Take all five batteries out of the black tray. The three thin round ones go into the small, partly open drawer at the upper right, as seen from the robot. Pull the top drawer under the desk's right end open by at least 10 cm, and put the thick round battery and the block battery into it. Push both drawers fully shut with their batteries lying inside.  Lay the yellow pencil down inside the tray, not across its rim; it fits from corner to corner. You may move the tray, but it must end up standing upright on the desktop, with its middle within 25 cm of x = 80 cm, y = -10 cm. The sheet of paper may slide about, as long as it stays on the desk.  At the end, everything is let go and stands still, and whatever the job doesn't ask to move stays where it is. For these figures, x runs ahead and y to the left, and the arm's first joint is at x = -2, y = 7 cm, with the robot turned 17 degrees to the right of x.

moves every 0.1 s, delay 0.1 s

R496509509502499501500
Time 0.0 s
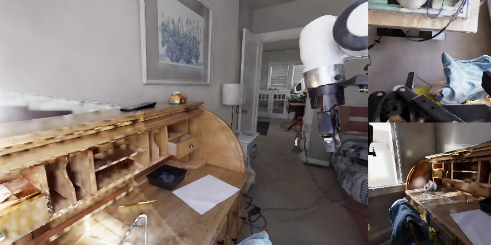C512 R597544363512597477428492431088e678473299

R493517519504498503500
R486534536507496505495
R482547551509494506495
R480556561511493506491
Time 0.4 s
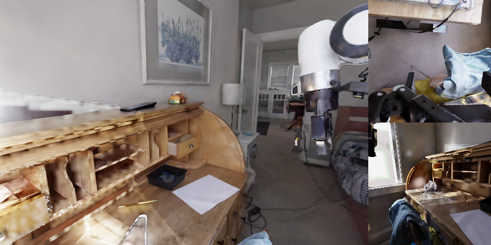C512 R594549369508598482430493429085e676472301

R479561566511493507500
R479561567511493507492
R479561567511492507500
R479560567512492507492
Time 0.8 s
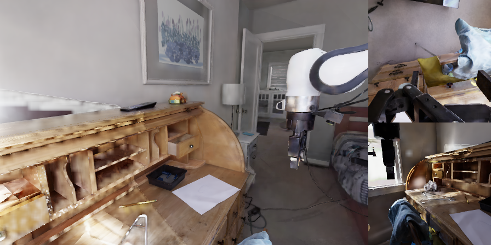C512 R587566387500600495434496425076e669468309

R479561567512492507500
R479564565512493507493
R480566563512493506500
R481570560512493506494
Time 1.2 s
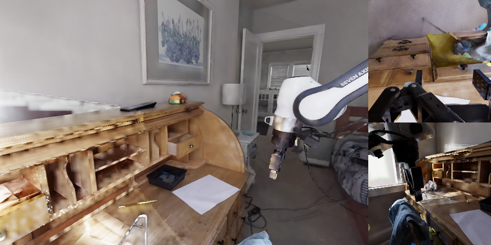C512 R580583405491599508439500420067e657464323

R481573558512493506500
R482576556512494506494
R482578554511495507500
R482581553511496507495
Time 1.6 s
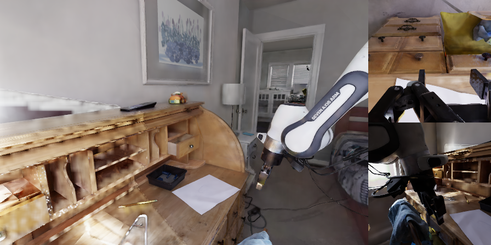C512 R574604420482596520444506418061e641467342

R481583552511496507500
R481585548511496508500
R481586545510497508500
R483575539508498508500
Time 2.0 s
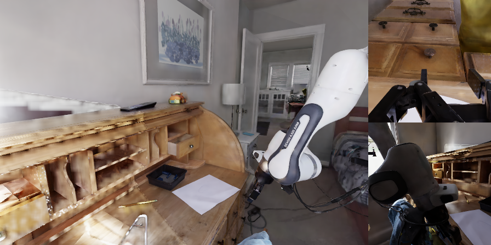C512 R571626432475592530446512416058e627479366

R483564533507498507500
R485541525506498506500
R487522518504498504500
R489507513503499503500
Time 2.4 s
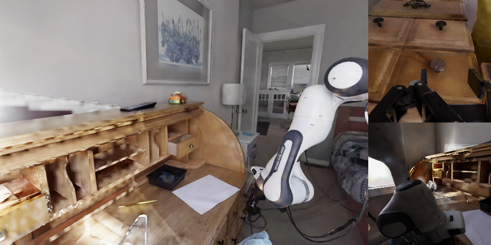C512 R569646439470589534446514417058e622497385

R491498510503498502500
R494494508503498501500
R496495506
R498496505
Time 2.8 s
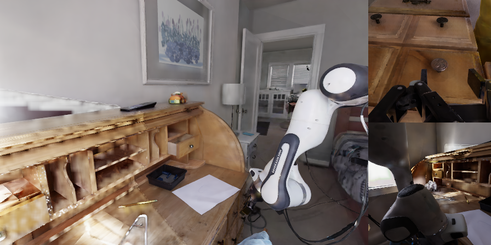C512 R567646440469588535446514417058e622500387

R498497505
R498497504
R499498503
hold
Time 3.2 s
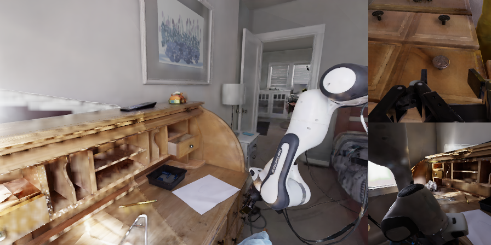C512 R567646441469588536447515417058e622500387

hold
hold
hold
hold
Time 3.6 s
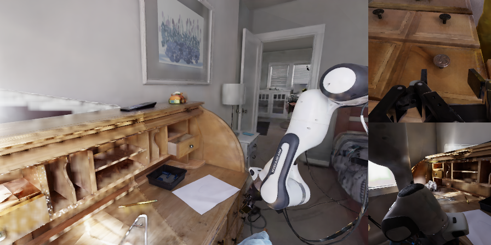C512 R567645442468588537447516417058e622500387

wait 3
R496516504
R492530510
R487544516
R483553521
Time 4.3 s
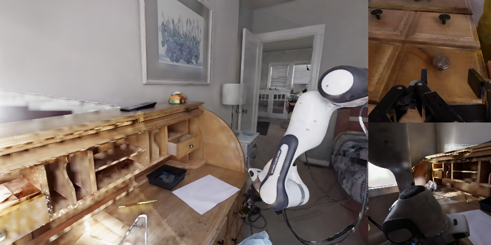C512 R566648442468588536447515416058e621503389

R486544519
R489533515
R493518511
R496508508
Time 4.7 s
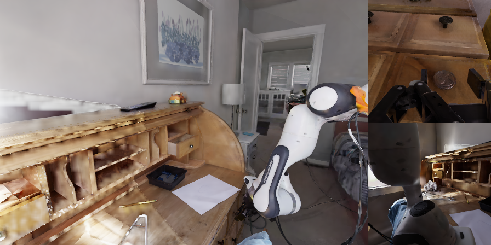C512 R562661446468588535447514416058e619514394

R498502506
R499500504
R499500503
R500501503
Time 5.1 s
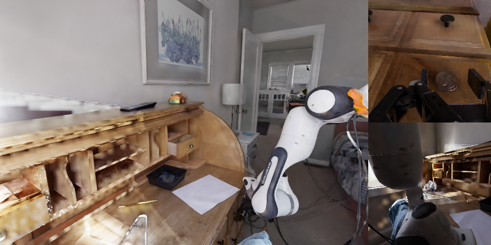C512 R562661447467588536447514417058e618515394

R500501502501500499460
R500500501500501500460
R500500500500501500460
R500500500499501501460
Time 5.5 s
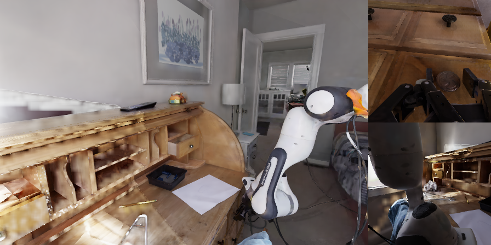C512 R562661447468588536448516416040e617515394

R500500500499501501464
R500501500499501501467
R500501500499501501467
R500501500499501501467
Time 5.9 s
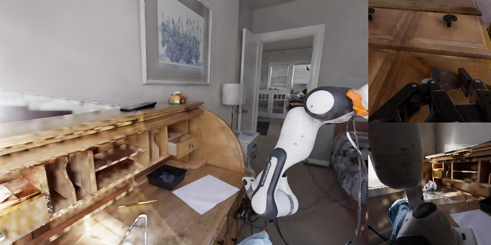C512 R562661447468587536448516416032e617515394

R510501493498502499490
R520501487496502498490
R535501477494502496490
R551501467492502494490
R563501460490503492490
R569501456489503491490
R571501454488503490490
